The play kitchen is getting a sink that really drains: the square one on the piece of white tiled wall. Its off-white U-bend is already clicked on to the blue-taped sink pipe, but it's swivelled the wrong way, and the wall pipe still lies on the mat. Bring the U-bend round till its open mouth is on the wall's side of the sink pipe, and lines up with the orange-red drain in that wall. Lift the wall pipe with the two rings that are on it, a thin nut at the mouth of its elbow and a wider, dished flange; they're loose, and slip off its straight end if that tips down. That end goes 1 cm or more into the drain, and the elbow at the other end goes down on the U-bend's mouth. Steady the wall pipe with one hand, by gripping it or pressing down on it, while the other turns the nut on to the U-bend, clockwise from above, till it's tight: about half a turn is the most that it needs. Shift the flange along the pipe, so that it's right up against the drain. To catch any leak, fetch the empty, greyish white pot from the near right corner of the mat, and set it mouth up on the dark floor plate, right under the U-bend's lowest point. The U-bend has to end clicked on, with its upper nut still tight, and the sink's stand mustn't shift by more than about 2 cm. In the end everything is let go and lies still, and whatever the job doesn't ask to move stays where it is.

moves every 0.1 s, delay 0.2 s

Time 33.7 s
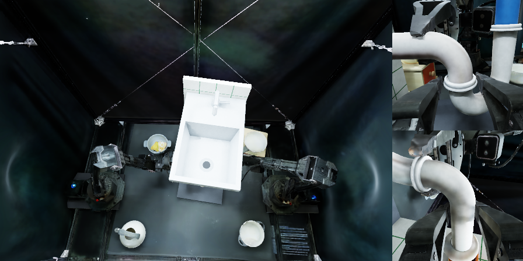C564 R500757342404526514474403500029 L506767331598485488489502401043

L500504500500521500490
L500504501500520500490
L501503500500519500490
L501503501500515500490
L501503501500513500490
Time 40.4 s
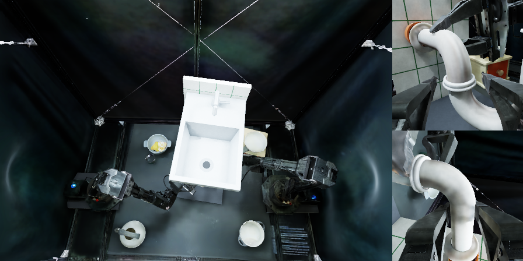C564 R500757342404526514474403500029 L504768334563485576577502437046

L501500499500501500460
L501499499500501500460
L501500499500501500460
L500501499500504500490
L500501499500507500490
L500501498500512500490
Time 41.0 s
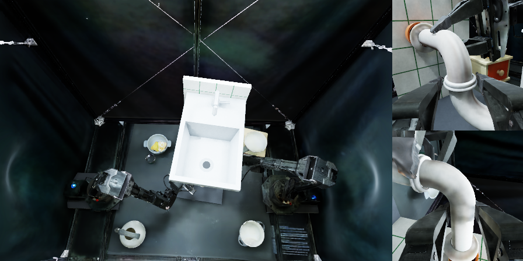C564 R500757342404526514474403500029 L504768334563485576577502436043

L499502497500515501490
L499503497500519501490
L499502497500521501490
L499502497500522501490
L498503496500523502490
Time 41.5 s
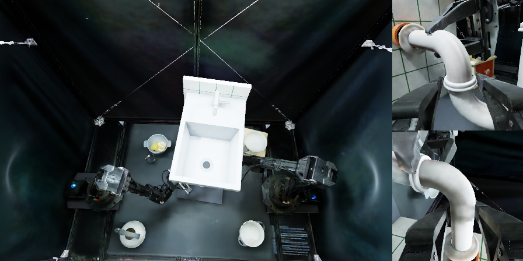C564 R500757342405526515474403500029 L505768334579484560561502421043

L498502496500523502490
L498503497500522502490
L498503497500522502490
L497503497500522501490
L497503498500522501490
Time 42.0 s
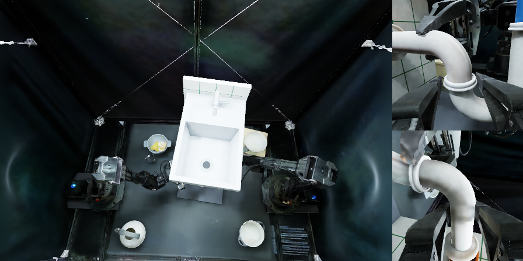C564 R500757342405526515474403500029 L506768333594484530531502405043

L497503497500522501490
L496503498500522502490
L497503498500522501490
L498503499500522501490
L498503499500522501490
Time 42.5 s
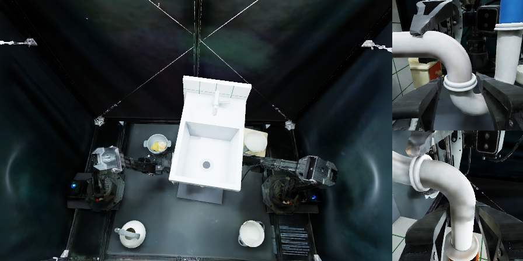C564 R500757342404526514474403500029 L506768331599485496497502400043

L497503497500522501490
L497502498500522501490
L498502497500521501490
L498502497500520500490
L498501496499517500490
